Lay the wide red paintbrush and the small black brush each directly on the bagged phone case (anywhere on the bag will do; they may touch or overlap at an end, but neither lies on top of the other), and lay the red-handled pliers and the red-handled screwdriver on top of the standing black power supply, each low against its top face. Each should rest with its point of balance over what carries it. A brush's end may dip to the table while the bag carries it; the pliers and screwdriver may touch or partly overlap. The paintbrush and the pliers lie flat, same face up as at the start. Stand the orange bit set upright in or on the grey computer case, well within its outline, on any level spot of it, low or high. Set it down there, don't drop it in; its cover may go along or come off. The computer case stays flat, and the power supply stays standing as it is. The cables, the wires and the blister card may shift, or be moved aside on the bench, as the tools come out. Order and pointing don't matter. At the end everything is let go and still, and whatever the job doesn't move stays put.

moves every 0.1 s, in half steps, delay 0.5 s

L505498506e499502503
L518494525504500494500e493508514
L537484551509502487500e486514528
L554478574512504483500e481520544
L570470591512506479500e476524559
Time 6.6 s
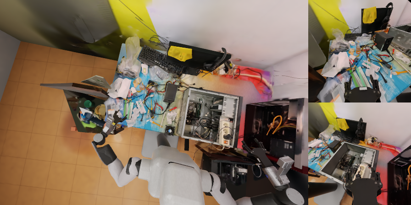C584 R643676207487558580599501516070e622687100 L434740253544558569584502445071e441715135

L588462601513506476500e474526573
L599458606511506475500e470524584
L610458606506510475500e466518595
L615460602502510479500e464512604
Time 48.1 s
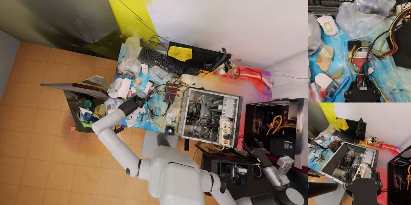C584 R643676207487558580599501516070e622687100 L483775292512596523589499454025e424671230

L506500508498500501500
L505500506
L506500508
L506500508
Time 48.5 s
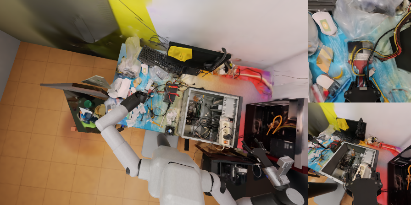C584 R643676207487558580599501516070e622687100 L484774295509598518589500455025e428670234

L506500508498500501500
L506500508
L506500508
L504504505
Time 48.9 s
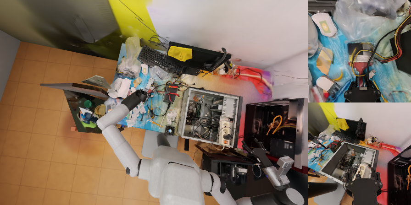C584 R643676207487558580599501516070e622687100 L485774297509598517589500455025e430671235

L503508501
L502512499
L501514497
L500514496
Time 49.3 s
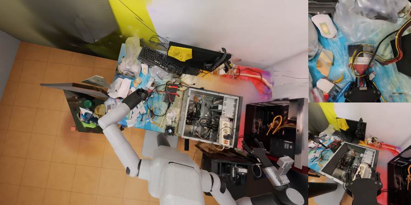C584 R643676207487558580599501516070e622687100 L485774298508598517589500455025e432671236

L501514493
L498514492
L498514490
L498514490
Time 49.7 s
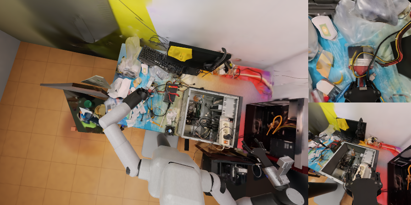C584 R643676207487558580599501516070e622687100 L486774300509598518589500455024e432671236

L498514490
L498514490
L498514490
L498514490
L498508492496500502517
L497504493496500502517
L493502494496502502513
L488500497
L488504497
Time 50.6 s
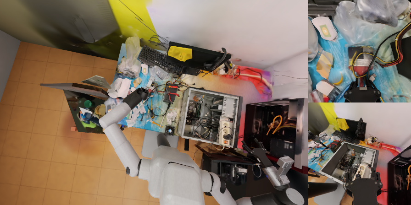C584 R643676207487558580599501516070e622687100 L486774300509598518589500455024e433671237

L495506498
L497508499
L498510496
L498512496
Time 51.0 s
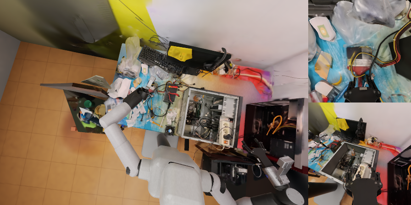C584 R643676207487558580599501516070e622687100 L486774299509598516589500454040e433671237

L500510496
L500506496
L500504496
L499504498
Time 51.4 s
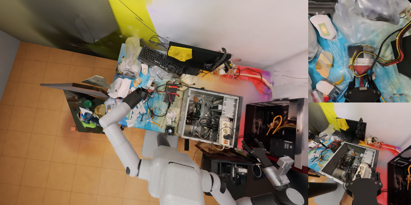C584 R643676207487558580599501516070e622687100 L485775299508598516589500455041e433671237

L499504498
L499502498
L501502497
hold
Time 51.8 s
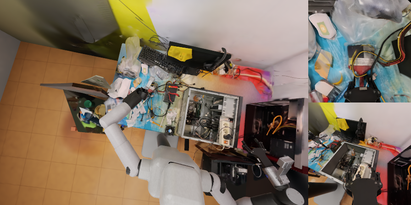C584 R643676207487558580599501516070e622687100 L485776299508598516589500454041e433672237

L499500498500500500460
L500500500500500500460
L500500500500500500470
L500500500500500500470
L500500500500500500470
L496480502
L494460501
L485464507
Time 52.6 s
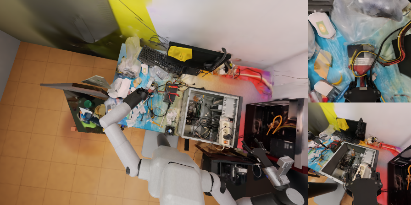C584 R643676207487558580599501516070e622687100 L485776299508598516589500454031e433671237

L478480510
L473492508
L472494506
L470494507
L470494507
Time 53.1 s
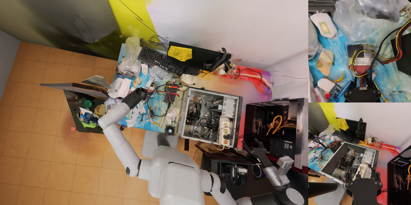C584 R643676207487558580599501516070e622687100 L484772298508599515589500454031e431670236

L470494507
L470494507e491484495
L478496506e497484499
L463478510
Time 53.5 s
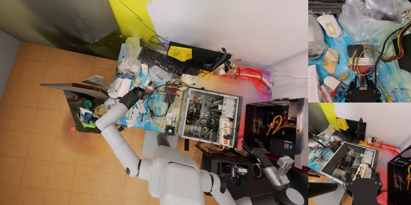C584 R643676207487558580599501516070e622687100 L479771299508598515589500454031e428669234

L445462514
L436440500
L442426485
L476424452
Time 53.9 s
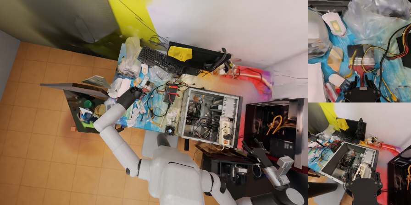C584 R643676207487558580599501516070e622687100 L473771300508599515589500454031e426667232

L503426428
L520428414e452472434
L517426417e459476433
L512434426
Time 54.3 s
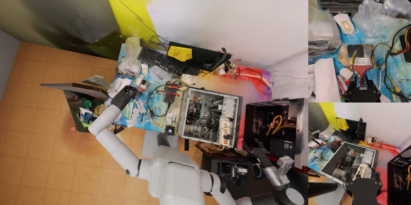C584 R643676207487558580599501516070e622687100 L462761299508599515589500454031e420663226

L511444438
L507468468
L505486491
hold
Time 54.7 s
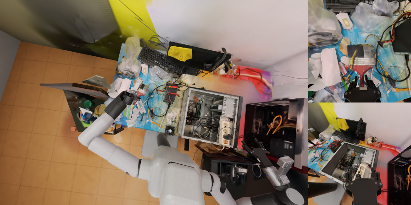C584 R643676207487558580599501516070e622687100 L463748282508599515589500455031e411659215

hold
hold
hold
hold
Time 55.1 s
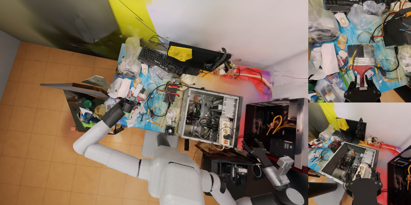C584 R643676207487558580599501516070e622687100 L464741274508598515589500454031e406658207

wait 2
L492504502502496499490e497504493
L470516503501490497490e490512478
L437532502501482493490e480524456
L404546498500472491490e474532433
L372556484500464491490e473532416
L346564465499462494490e477526401
L326564441497462499490e481518392
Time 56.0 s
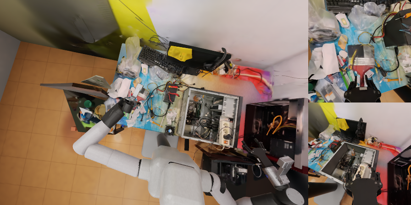C584 R643676207487558580599501516070e622687100 L462742275508598517590500456031e405660204

L322558423495464502490e490512392
L330546411496466506490e498502400
L349536404494470507490e503494411
L382522415494478507490e506490431
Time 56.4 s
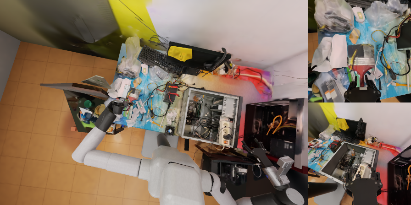C584 R643676207487558580599501516070e622687100 L439752273510597520597495476031e401664189

L427512446496488506490e505492458
L470504477e502496481
L494500496
hold
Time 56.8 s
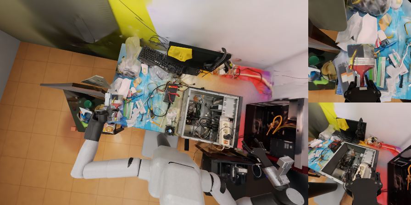C584 R643676207487558580599501516070e622687100 L406761256502598519600498498031e400666171

hold
hold
hold
L498510501
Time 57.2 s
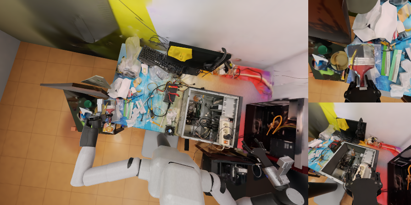C584 R643676207487558580599501516070e622687100 L397763249499599517600500503031e400665165

L498520501
L499528498499500498490
L499528498
L497526497e498482521
L498526496e497482521
L498522495
L500518496
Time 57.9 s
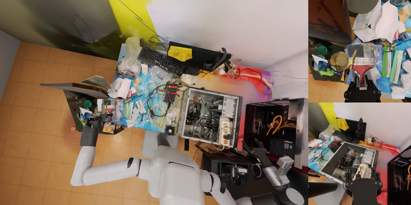C584 R643676207487558580599501516070e622687100 L397766250500598518600500503031e400665166

L501512497500500500514
L501506497500500500512
L501502497500500500510
hold
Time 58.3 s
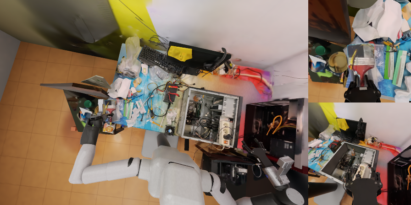C584 R643676207487558580599501516070e622687100 L396770250500598518600500503031e400663169

hold
hold
hold
L504472500
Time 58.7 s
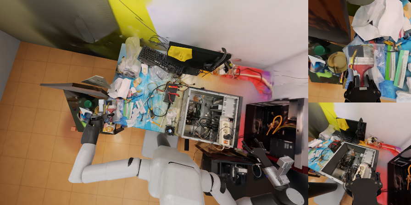C584 R643676207487558580599501516070e622687100 L396771250500598518600500503042e400663169

L509444500
L539428513502498499481
L568426519502500499481e501488488
L587428522504502498488e500484500
L583434517
L574444512
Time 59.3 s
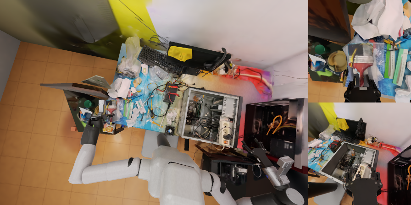C584 R643676207487558580599501516070e622687100 L397767248499599517600500503042e400662168

L564450515
L535470510
L513490505
L501498502
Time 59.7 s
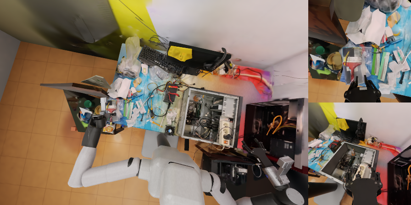C584 R643676207487558580599501516070e622687100 L412753251500598517600499506023e400661166

hold
hold
L522508505499506503500e498498519
L577534509496518506500e496498559
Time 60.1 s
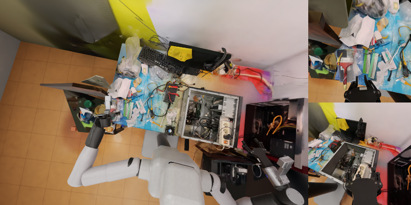C584 R643676207487558580599501516070e622687100 L420747253500598518600499504023e400661167

L650564497492532506500e498506606
L706586459486540504500e508522637
L718588414482540499500e520540640
L688572388480534494500e528548615
L621544409484522494500e522540573
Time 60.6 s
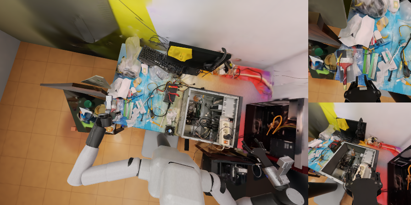C584 R643676207487558580599501516070e622687100 L425749254498598518600502500023e400662174

L552518454492508497500e512520532
L513504490
hold
hold
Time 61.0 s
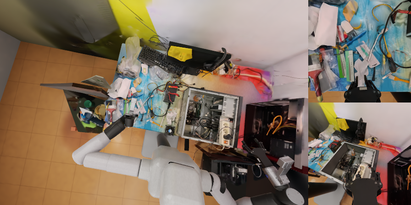C584 R643676207487558580599501516070e622687100 L463765242500600509597502476023e402666194

hold
L500512500
L500524500
L498520496
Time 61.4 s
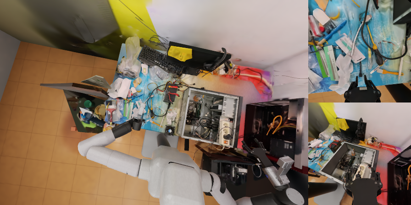C584 R643676207487558580599501516070e622687100 L470767237502600505596500473023e404669201

L498520496
L499526498
L501520497
L500520496
L500524500499500503500
L498526496
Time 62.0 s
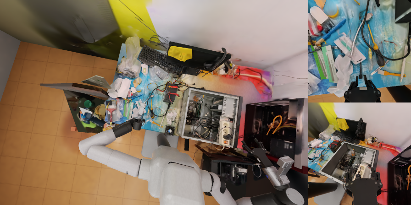C584 R643676207487558580599501516070e622687100 L470771237502600506596500473023e404670202

L499520498
L499512498500500500477
L499504498500500500477
L501502497499500498487
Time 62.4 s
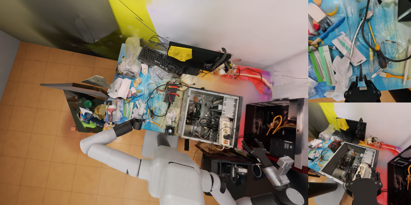C584 R643676207487558580599501516070e622687100 L470775237501600505596500473023e405672204

L501502497499500498488
L499502498500500500488
L499502498500502500488
L495480485
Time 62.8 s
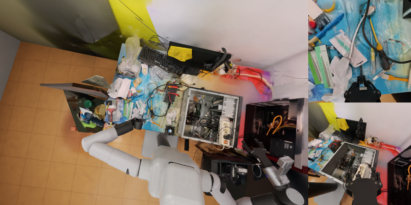C584 R643676207487558580599501516070e622687100 L470777237501600505596501473012e406673205

L489458470
L479428497
L470412531
L468416554
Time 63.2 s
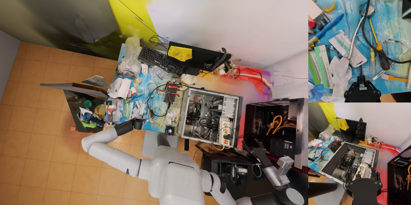C584 R643676207487558580599501516070e622687100 L470778237501600506596500472012e405672203

L470428551
L482458532
L493484519
L500498504
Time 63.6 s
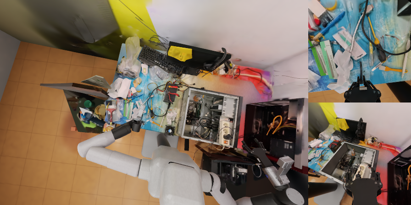C584 R643676207487558580599501516070e622687100 L466766234501600503596500471012e403668198

hold
hold
L495500504500498500490e499500498
L482506513502494499490e498496490
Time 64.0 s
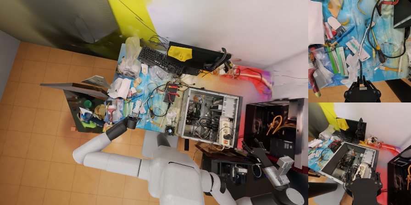C584 R643676207487558580599501516070e622687100 L462757240501600505596500472012e401665193

L460516523503490497490e494490478
L434524528505486496490e492486464
L410528525503484497490e493482457
L391528517502484499490e494478452
L374526507501484502490e495474452
L364522492496484502490e499472450
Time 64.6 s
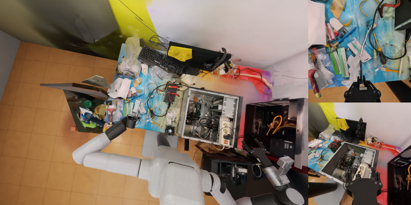C584 R643676207487558580599501516070e622687100 L459758243503600507597499475012e401664190

L361516480495484504490e500472452
L368510470495486504490e502474455
L387506459493490503490e504476461
L412502461494490505490e504480470
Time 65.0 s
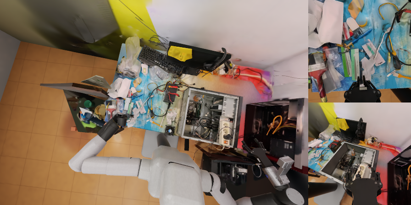C584 R643676207487558580599501516070e622687100 L440764248504599510599498484012e400660182

L446500474497494503490e502488481
L478500486e501494493
L493500494
hold
